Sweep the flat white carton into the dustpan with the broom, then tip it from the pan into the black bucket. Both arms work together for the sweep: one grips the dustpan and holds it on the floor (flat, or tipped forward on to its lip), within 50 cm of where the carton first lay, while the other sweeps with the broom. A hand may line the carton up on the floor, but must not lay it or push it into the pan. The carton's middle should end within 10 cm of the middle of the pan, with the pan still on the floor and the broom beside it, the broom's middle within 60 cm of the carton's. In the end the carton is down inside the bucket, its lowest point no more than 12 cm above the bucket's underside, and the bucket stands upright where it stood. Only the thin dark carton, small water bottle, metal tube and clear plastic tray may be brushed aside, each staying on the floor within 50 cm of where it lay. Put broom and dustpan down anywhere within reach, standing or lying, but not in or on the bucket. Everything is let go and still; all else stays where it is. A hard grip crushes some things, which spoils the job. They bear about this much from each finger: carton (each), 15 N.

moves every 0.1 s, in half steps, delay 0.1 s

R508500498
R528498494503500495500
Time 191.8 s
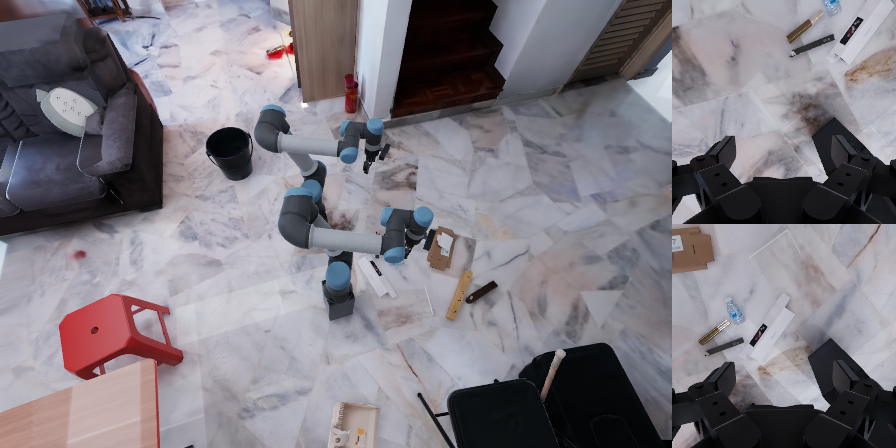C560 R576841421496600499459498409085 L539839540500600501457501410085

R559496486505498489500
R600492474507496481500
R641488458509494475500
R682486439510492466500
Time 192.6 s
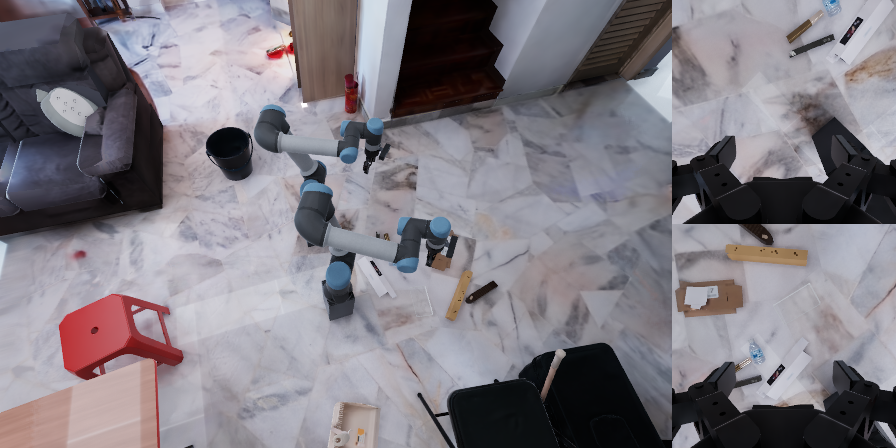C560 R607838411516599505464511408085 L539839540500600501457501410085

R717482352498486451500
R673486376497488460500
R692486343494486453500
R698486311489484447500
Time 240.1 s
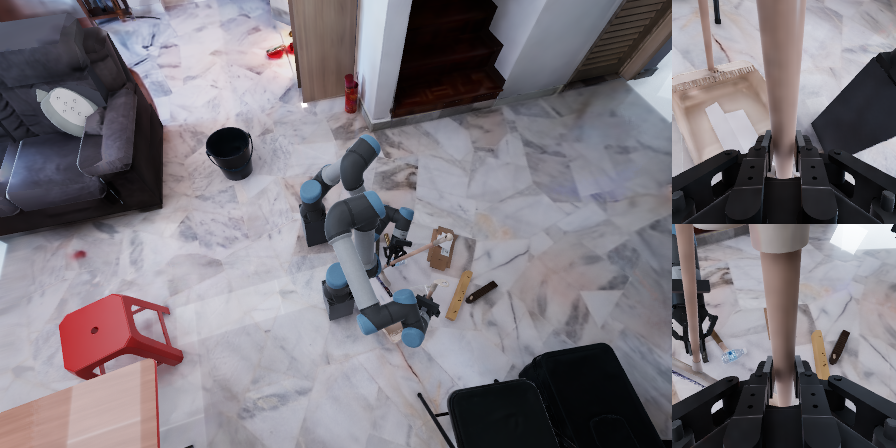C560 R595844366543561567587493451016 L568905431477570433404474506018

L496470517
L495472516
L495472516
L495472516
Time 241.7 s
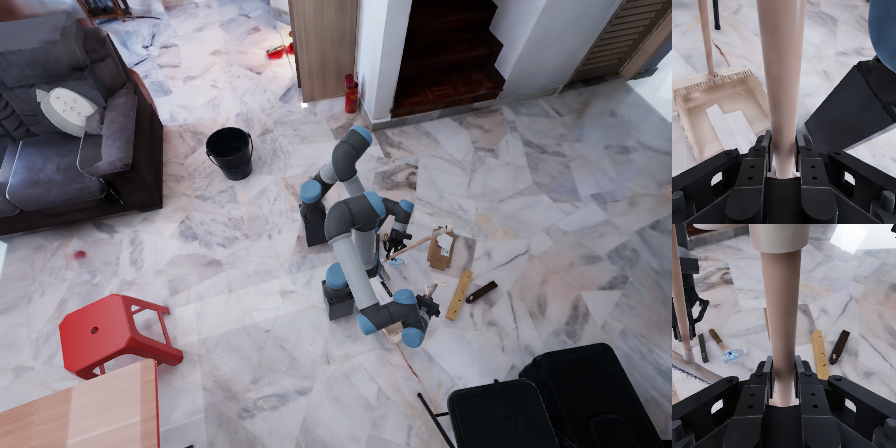C560 R595844366543561567587493451016 L567895435477571433404474506018

L501488503
L501488503
L501488503
L502488501
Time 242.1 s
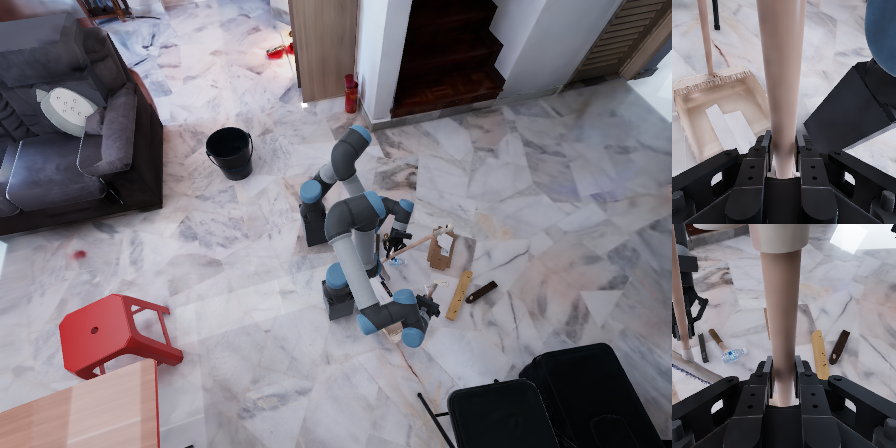C560 R595844366543561567587493451016 L566894435477571433404474506018

L502488501
L502488501
L502488501
L502486501
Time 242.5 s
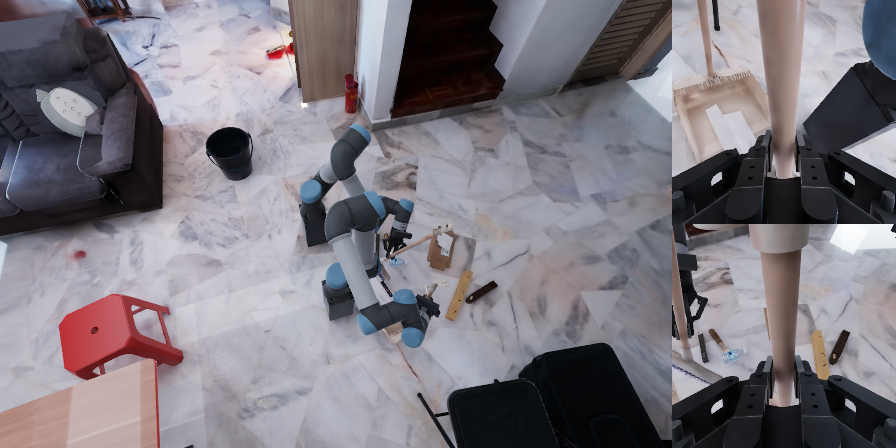C560 R595844366543561567587493451016 L566893435477571433404474506018

L503486502
L503486502
L504488500
L503490499
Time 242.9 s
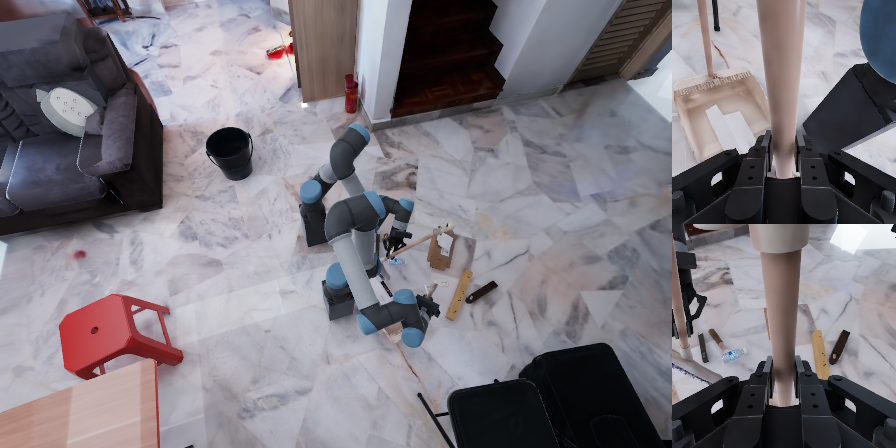C560 R595844366543561567587493451016 L566892435477571433404474506018

L503492499
L503494499
L503494499
L502494501
L502496501
hold
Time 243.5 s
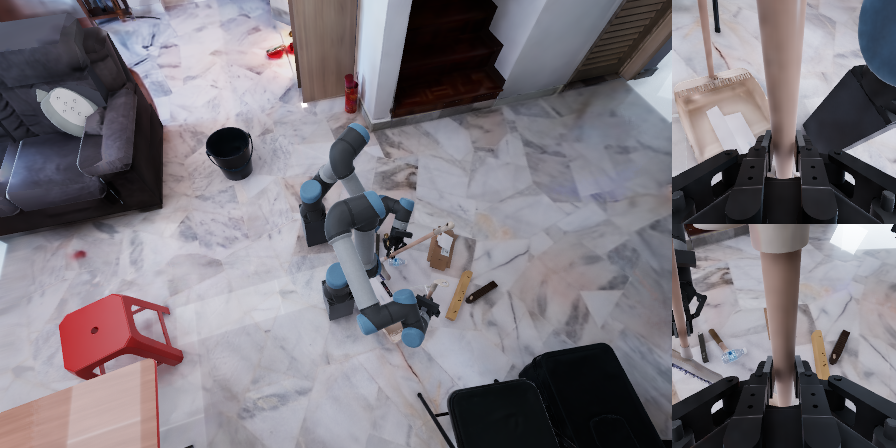C560 R595844366543561567587493451016 L566891435477570433404474506018

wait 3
L498502503
L494502506
L487504513498500499490
L480506520
L474506526498500496490
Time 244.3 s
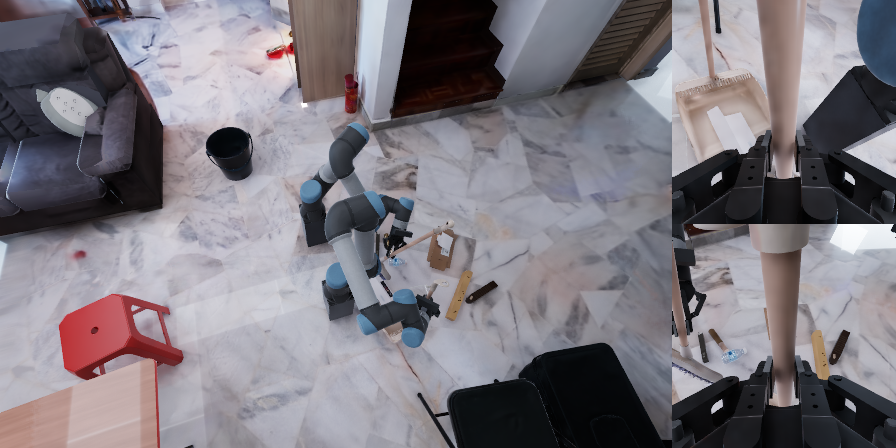C560 R595844366543561567587493451016 L566891436477570433404474506018

L469508530
L468508532496500495490
L467508533
L467508533
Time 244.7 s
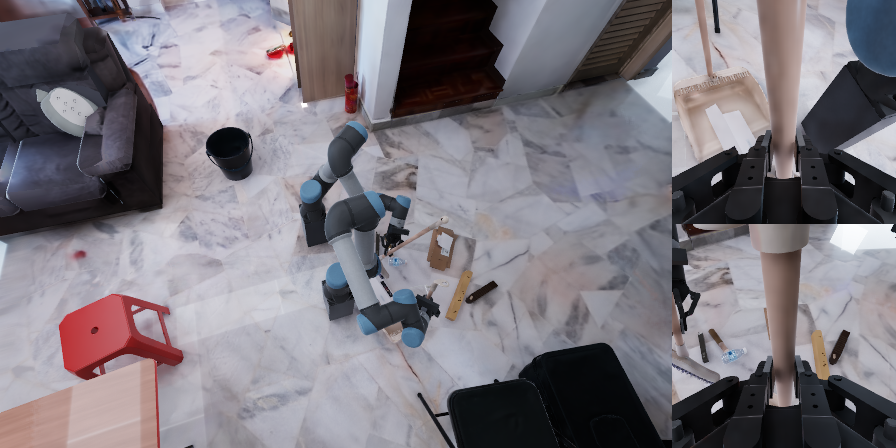C560 R595844366543561567587493451016 L563891439478570432403476506018

L466508535496500495490
L466508535
L466508535
L467510533496500495490
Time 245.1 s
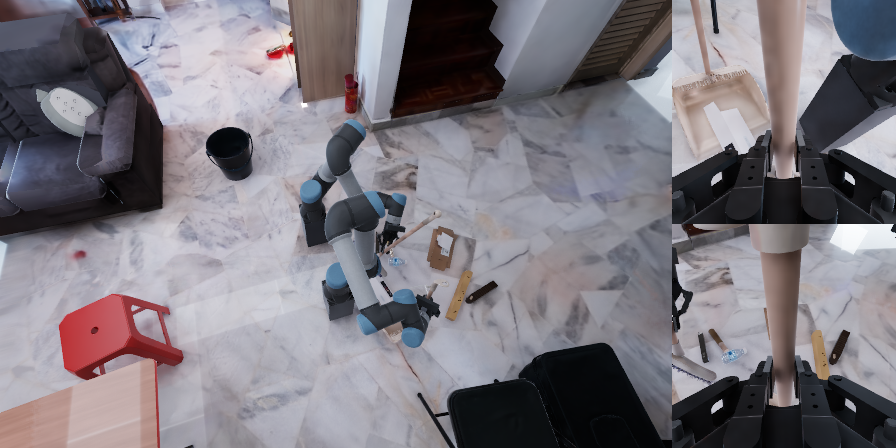C560 R595844366543561567587493451016 L559892443480569431403477506018

L465510532
L465510532
L464508534498500496490
L464508534498500496490
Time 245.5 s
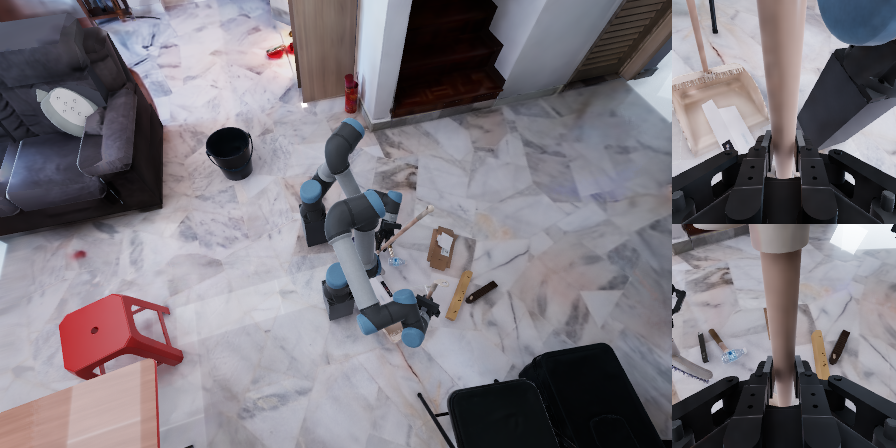C560 R595844366543561567587493451016 L556893447481568430402479506018

L466508535496500495490
L466508535
L467508533
L467508533498502496490
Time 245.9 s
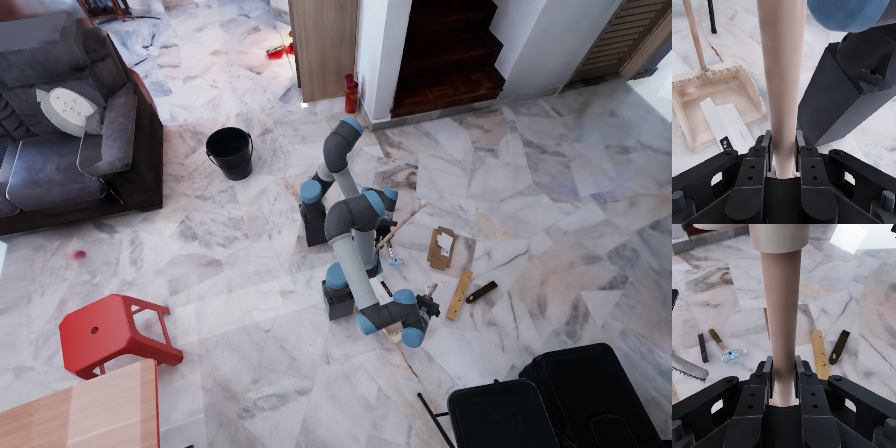C560 R595844366543561567587493451016 L552894451482568429402481506018

L467508533498502496490
L465508532496500495490
L464508534
L469514530
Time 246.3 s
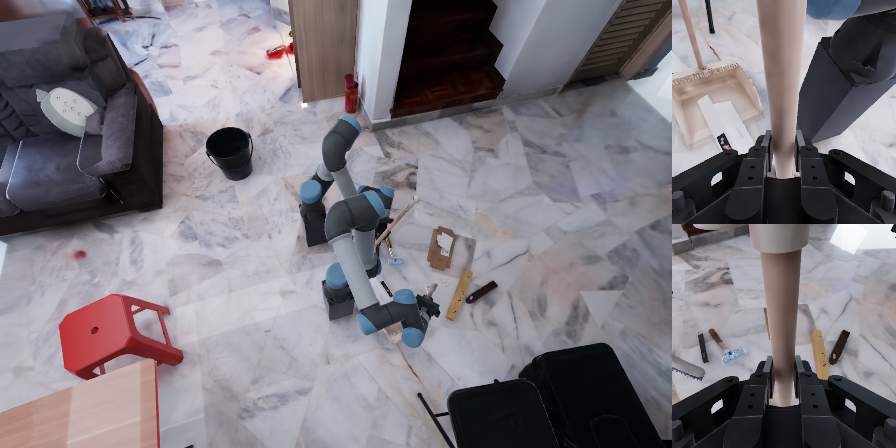C560 R595844366543561567587493451016 L548894454483567428402483507018

L473518528
L480526520
L484534514
L490542508
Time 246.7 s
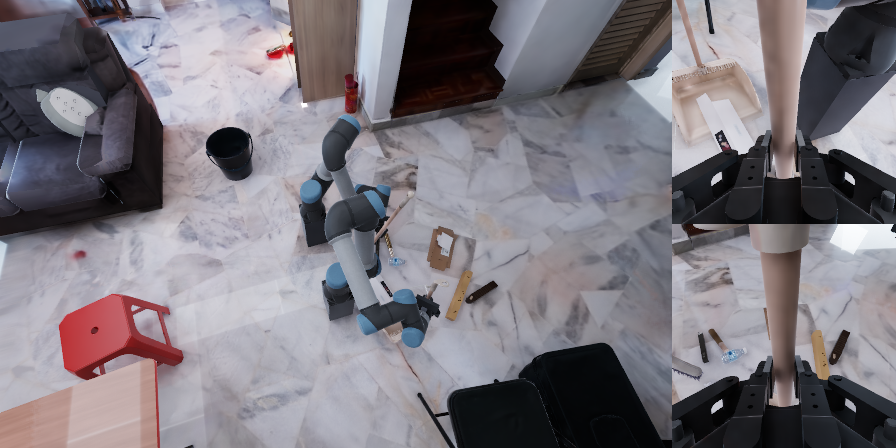C560 R595844366543561567587493451016 L545896458484567427402484506018

L492546505
L495548504
L496550502
L496548502
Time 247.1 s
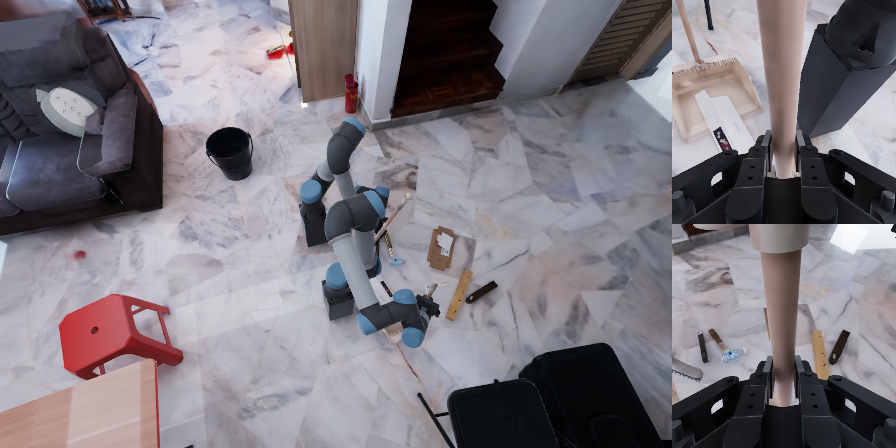C560 R595844366543561567587493451016 L545900458484567427402484506018

L496546502
L496542500
L497536498
L501528491
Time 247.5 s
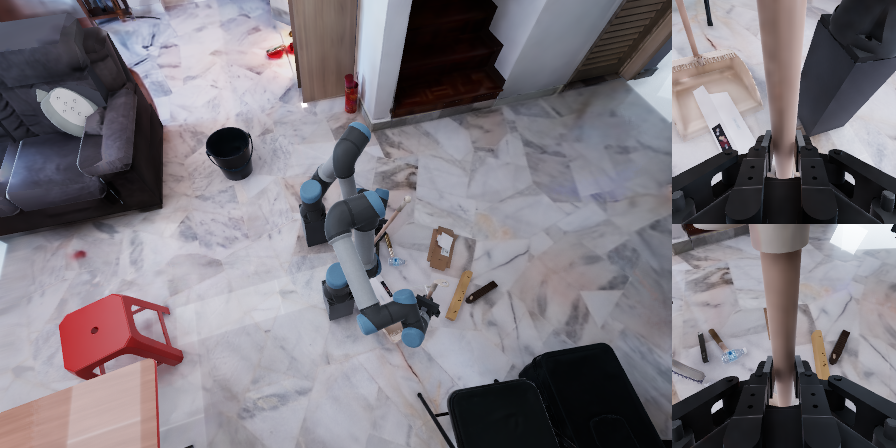C560 R595844366543561567587493451016 L545905458484567427401484506018

L505522484
L509516475
L513512468
L517508463
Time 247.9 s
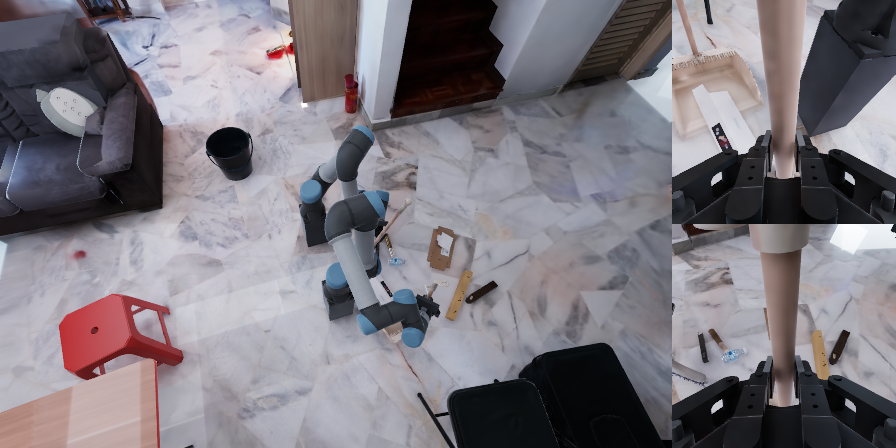C560 R595844366543561567587493451016 L546908457484566427402484506018

L519506460
L520506461
L522506459
L522506459
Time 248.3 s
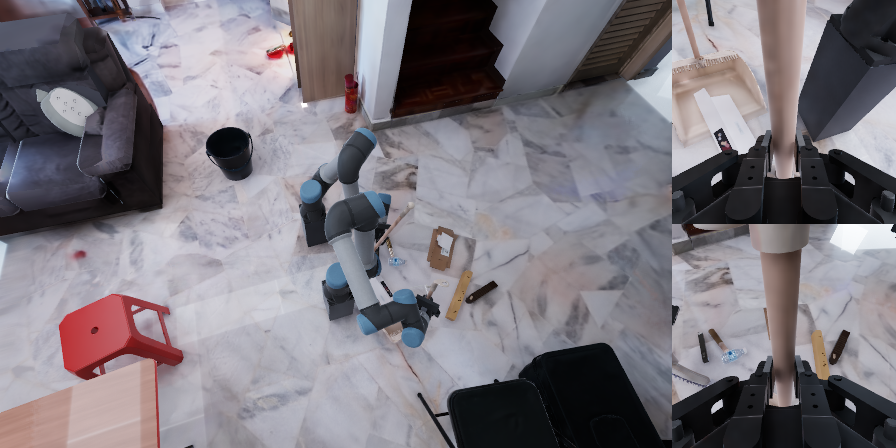C560 R595844366543561567587493451016 L548908452484566427402484506018

L520504458
L520504458
L520504458
L520504458
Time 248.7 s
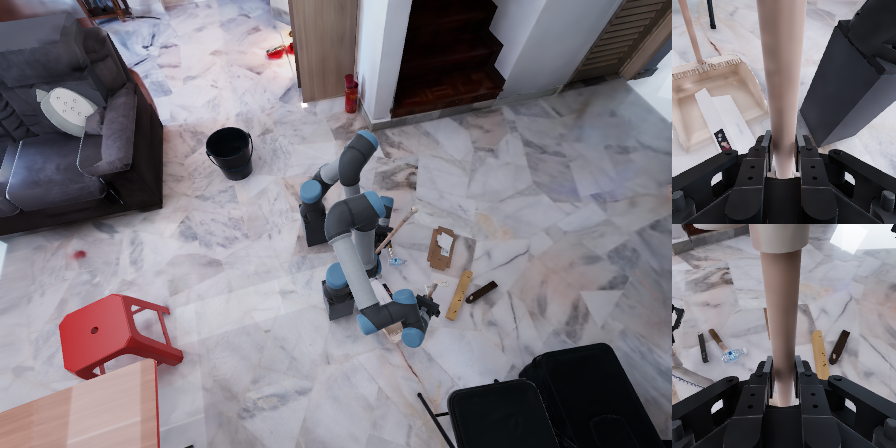C560 R595844366543561567587493451016 L551908447484566427402484506018

L520506458
L520506458
L519506460
L520506461
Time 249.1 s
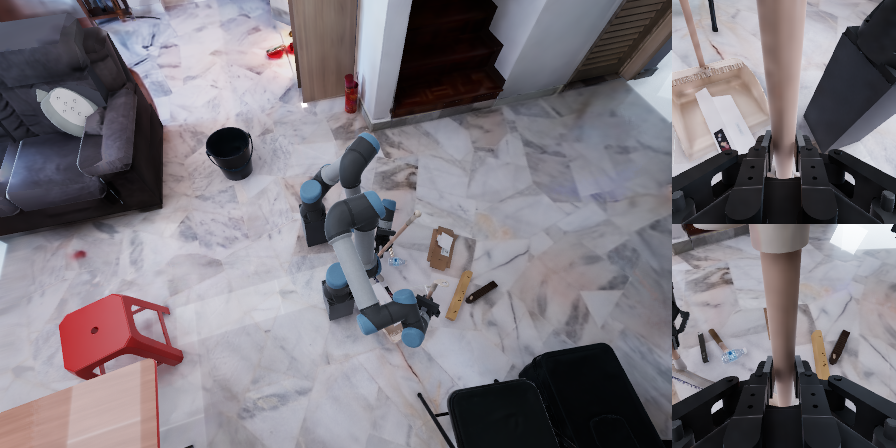C560 R595844366543561567587493451016 L554908443484566427402484506018

L520506461
L522506459
L520506458
L518506461
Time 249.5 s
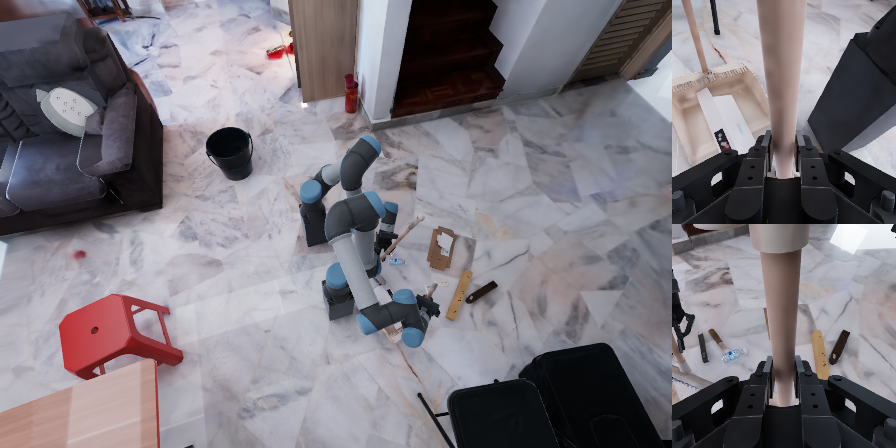C560 R595844366543561567587493451016 L556908438484566427402484506018

L516506465
L510506473
L507506481
L502504489
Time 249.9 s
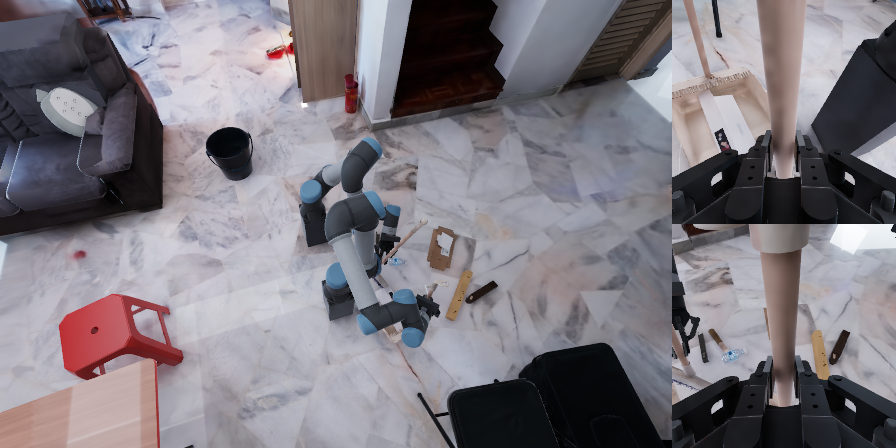C560 R595844366543561567587493451016 L559908434484566427402484506018

L499500497
L495492504
L495484508
L493476515
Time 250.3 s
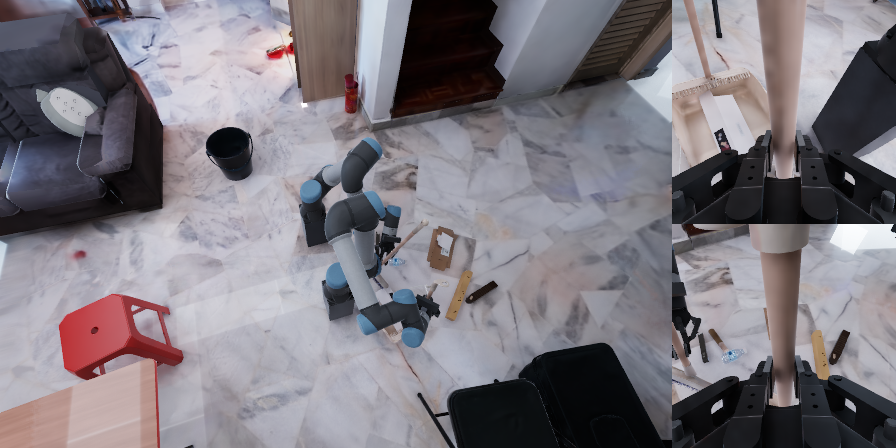C560 R595844366543561567587493451016 L559907433484566427402484506018

L491470518
L492476516
L492476516
L492476516
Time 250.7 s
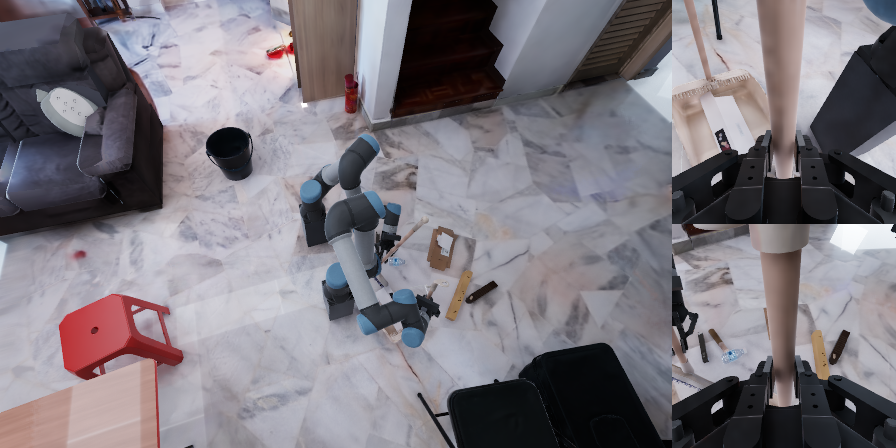C560 R595844366543561567587493451016 L559904435484567427402484506018

L493478515
L493478515
L493480515
L493480515
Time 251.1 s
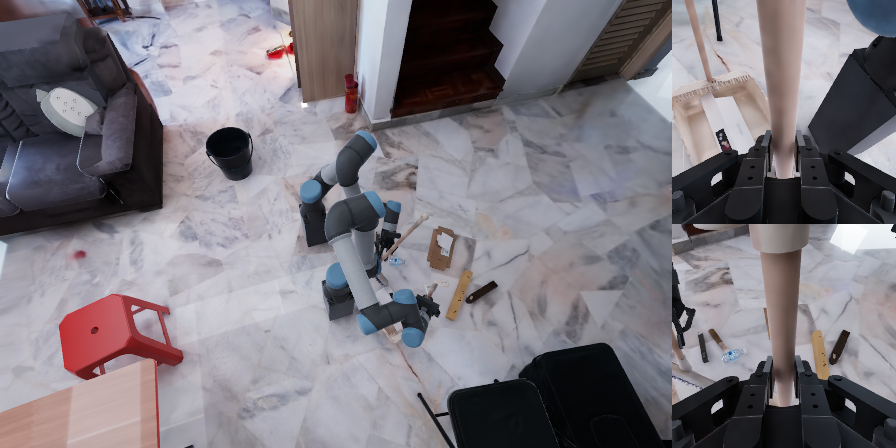C560 R595844366543561567587493451016 L558901436484567427402484506018

L494484513
L492484512
L494486510
L495486508
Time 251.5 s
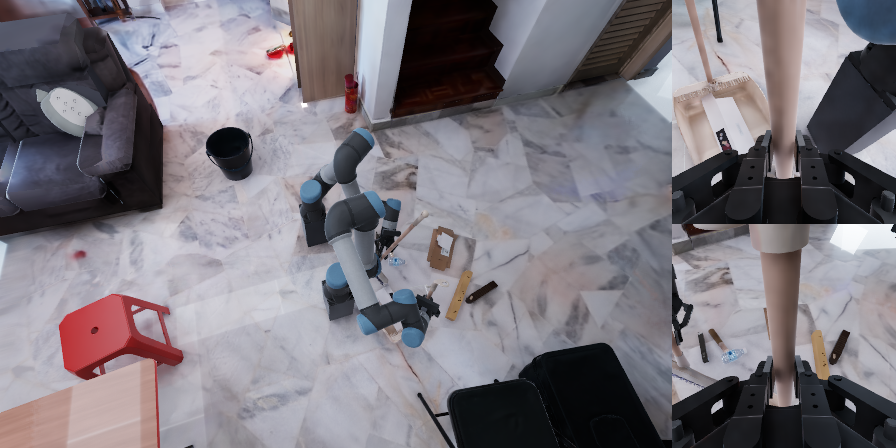C560 R595844366543561567587493451016 L558899438484567427402484506018

L496486507
L496486507
L494490506
L495492504
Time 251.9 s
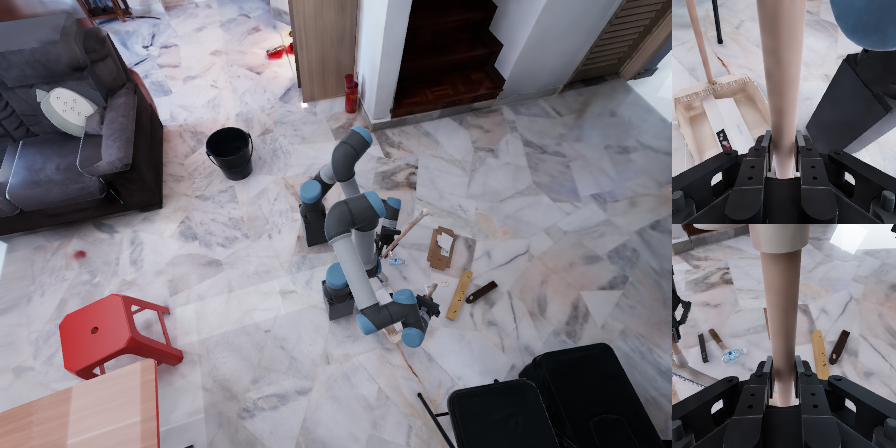C560 R595844366543561567587493451016 L558897438484567427402484506018

L495492504
L496494502
L496494502
L496494502
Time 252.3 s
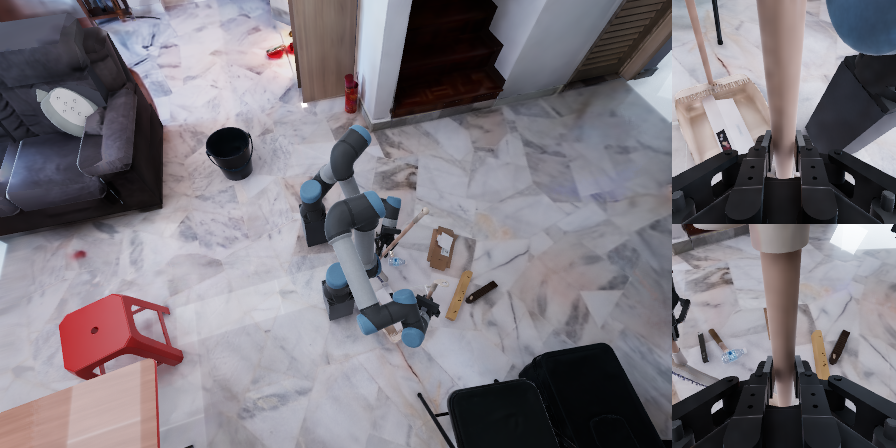C560 R595844366543561567587493451016 L557895439484567427402484506018

L496494502
L496494502
L496494502
L496494502
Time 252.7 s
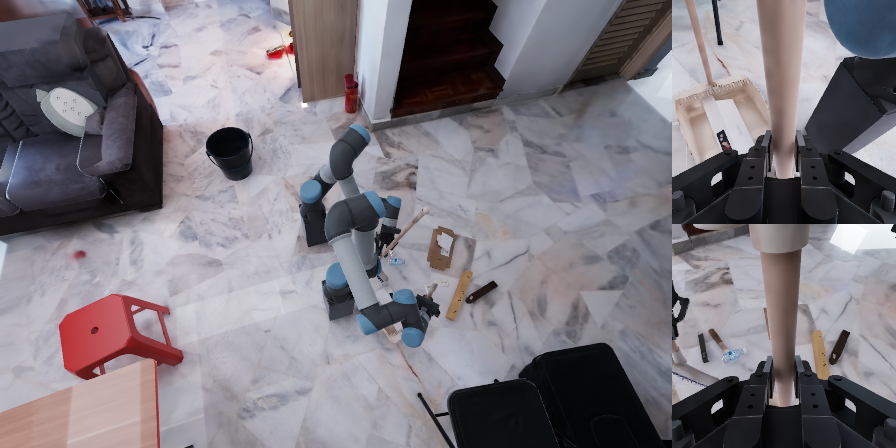C560 R595844366543561567587493451016 L557894439484567427402484506018

L497496501
L497496501
L497496501
L497494501
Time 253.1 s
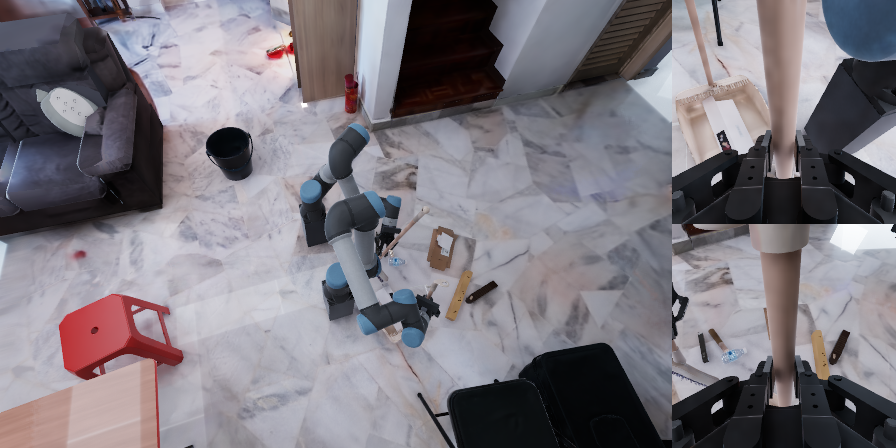C560 R595844366543561567587493451016 L557893439484567427402484506018

L497494501
L499494502
L499496502
hold
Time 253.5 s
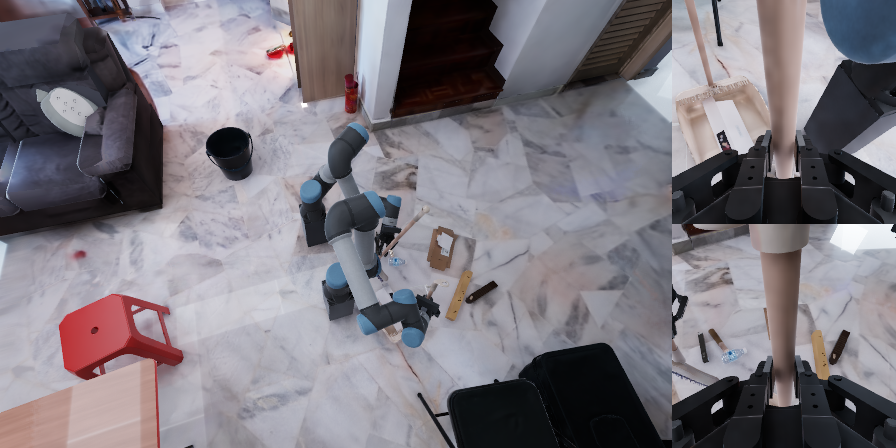C560 R595844366543561567587493451016 L557893439484567427402484506018

hold
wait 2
L515506507500500496490
L562520530504494486490
L634540569511484472490
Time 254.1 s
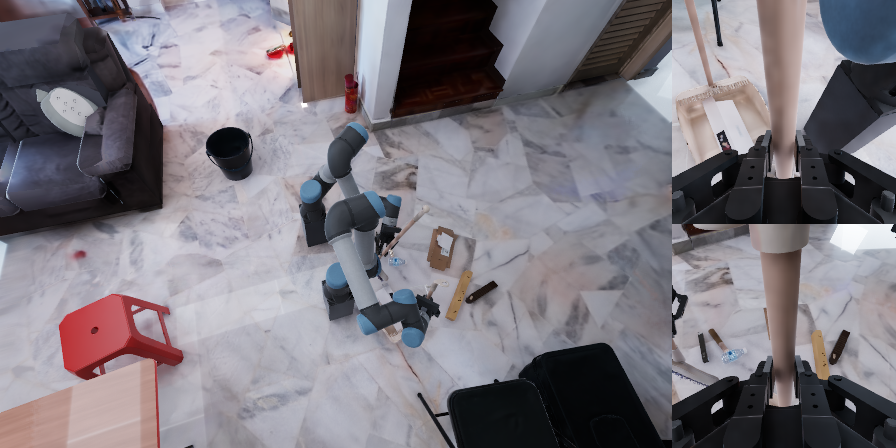C560 R595844366543561567587493451016 L558892439484567427401484506018

L715566628520474454490
L691560618519476460490
L746578684531468448490
L684562649525476461490
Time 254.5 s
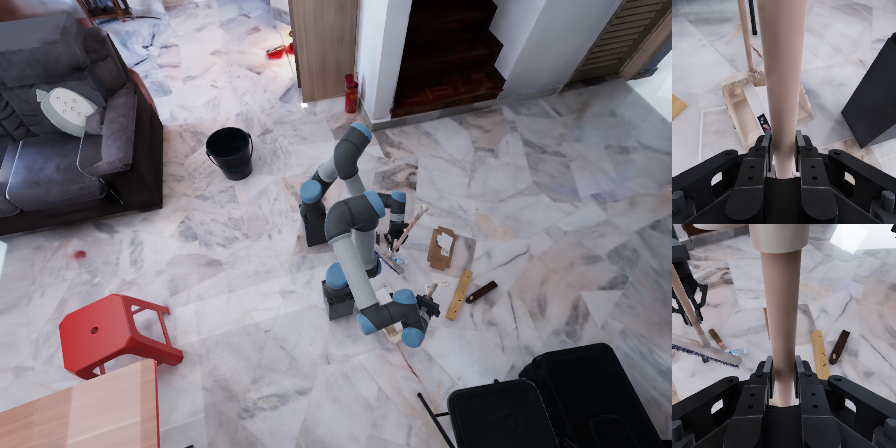C560 R595844366543561567587493451016 L577898450500572431400499498018

L735580730537468453490
L681564688531474463490
L633550648525480473490
L669568732537472464490
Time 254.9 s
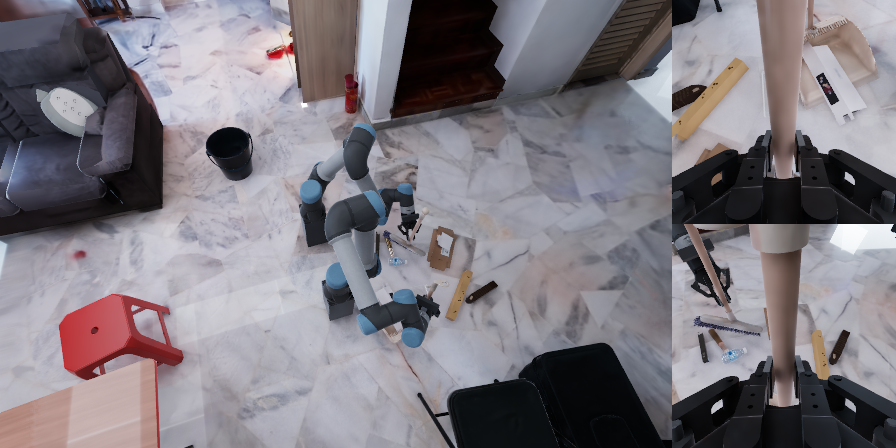C560 R595844366543561567587493451016 L602906472521578441402517488018

L630554690529478473490
L674580817550466463490
L635564763542472472490
L598550706533478478490
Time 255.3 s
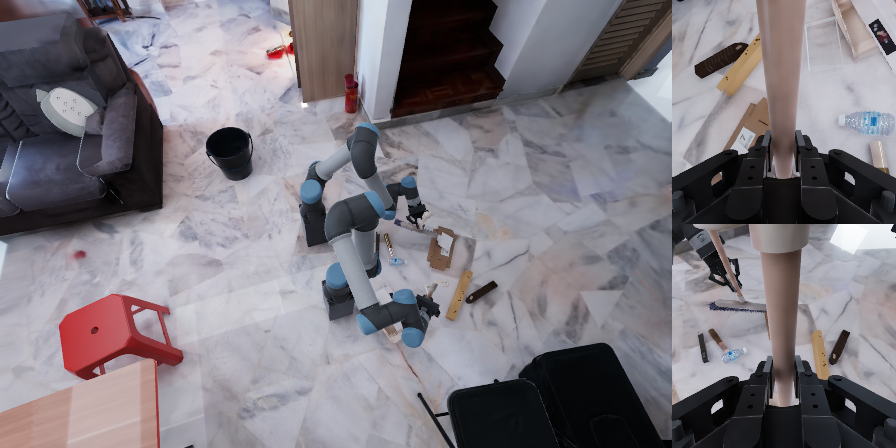C560 R595844366543561567587493451016 L620913497537581455407532481018

L605566803548470476490
L576552741539476484490
L557544696532482487490
L557560803547472485490
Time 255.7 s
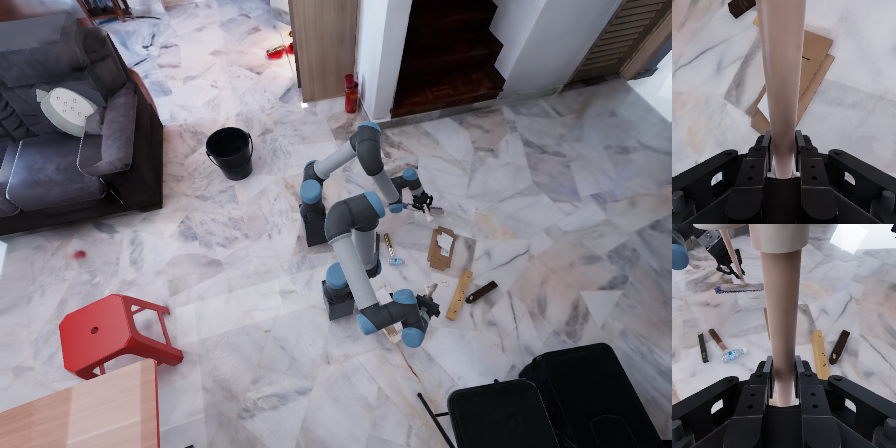C560 R595844366543561567587493451016 L633919528549583474413544478018

L538548743538478489490
L529540699531482492490
L513554798545472493490
L504544738537478495490
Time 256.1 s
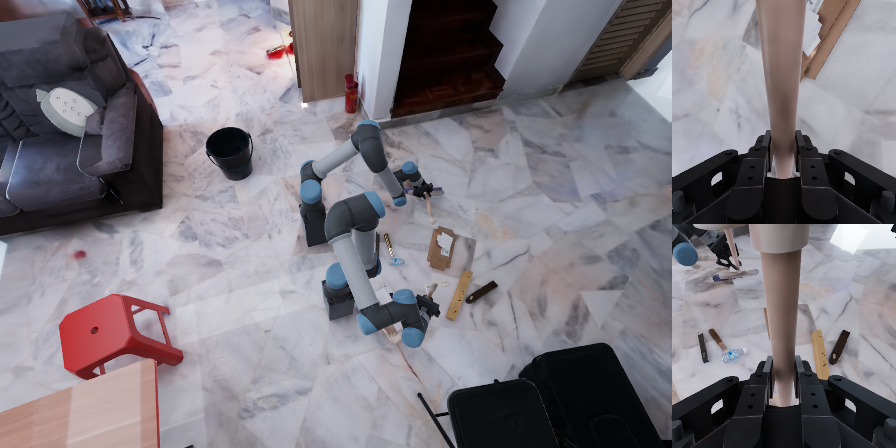C560 R595844366543561567587493451016 L638924556555583491418552478018

L478560845552466497490
L475548776543474499490
L475538710533480500490
L447544756540474504490
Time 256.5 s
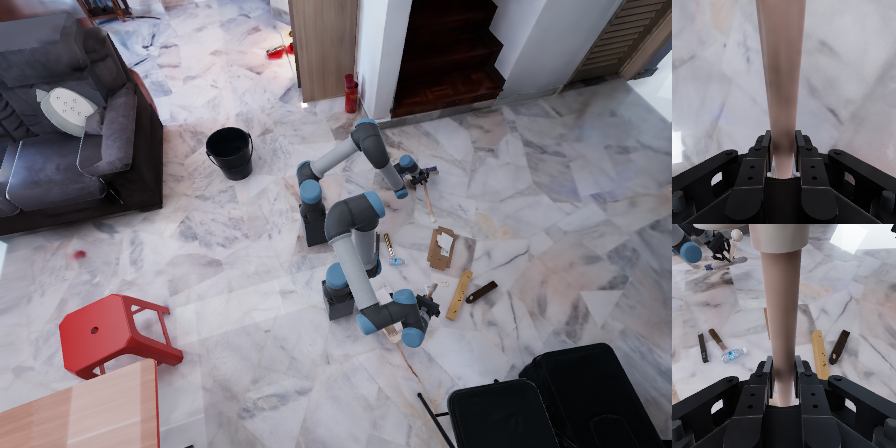C560 R595844366543561567587493451016 L638930590556582512421557479018

L422548792543470506490
L428542749536474507490
L415540747537474509490
L424532692529478507490
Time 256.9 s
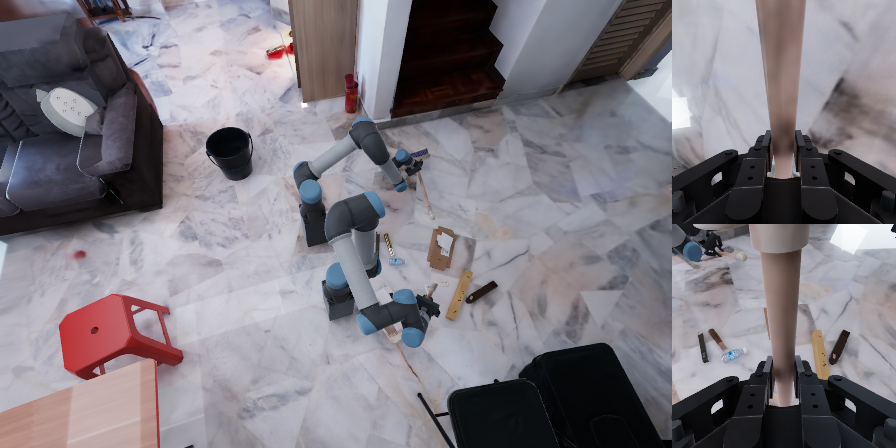C560 R595844366543561567587493451016 L631934620552579531422559480018

L442524634520484506490
L462518585514490504490
L478512545508494503490
L489510521
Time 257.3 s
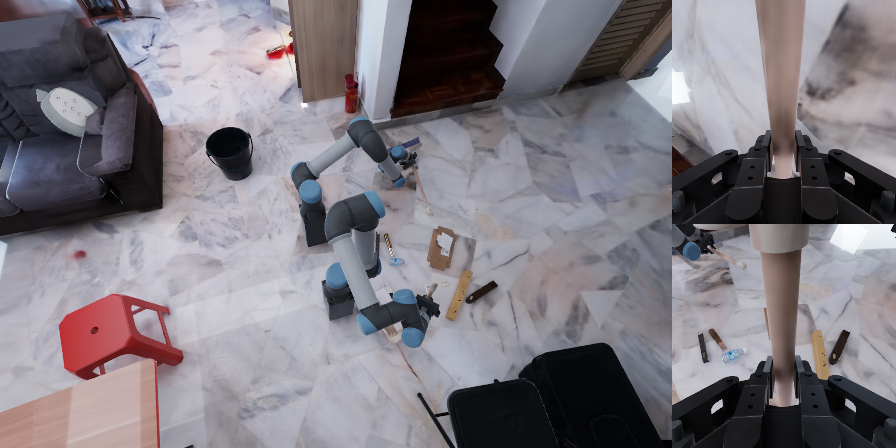C560 R595844366543561567587493451016 L624937639548577542422559480018

L494508510
L497506505
L498506503
L499504502
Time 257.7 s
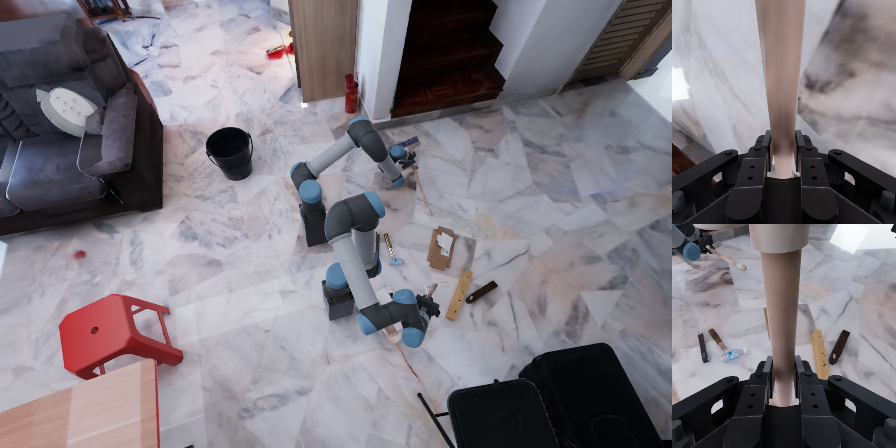C560 R595844366543561567587493451016 L623937641547577543422559480018

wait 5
R502498497 L501502498
R503494495 L501506498
R508488488502500501490 L501518498503500499490
R512482481503500502490 L501526498504500500490
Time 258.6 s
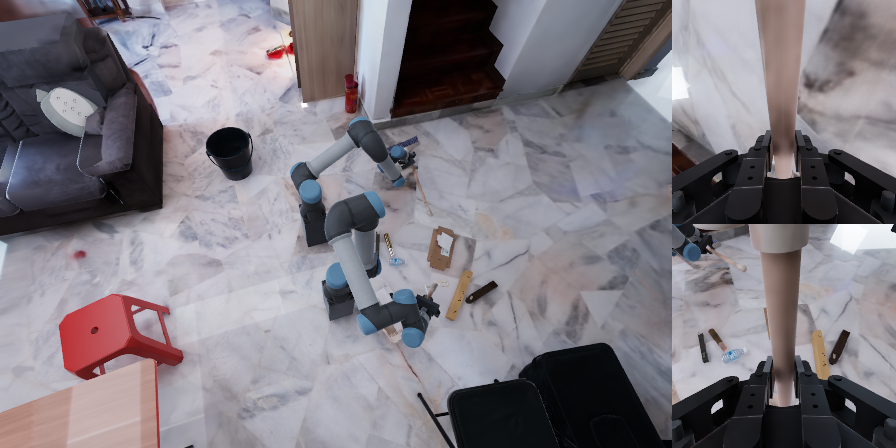C560 R595844366542561567587493451016 L623938641547577544422559480018

R516478479 L500536500507500500490
R519474479505498503490 L501540498509500501490
R518474490505496503490 L501542498509502501490
R521474501503496502490 L502544497509502501490
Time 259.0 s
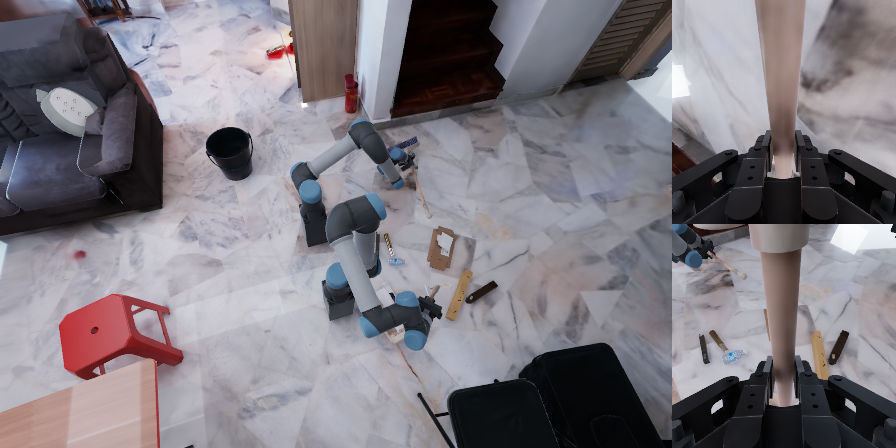C560 R596842364542560568587495451016 L623942641547576546422560481018

R519476515503494502490 L502544497509502501490
R521476523502494501490 L504546498509500501490
R521476530502492501490 L504546498509500501490
R522476533503492499490 L504546498509500501490
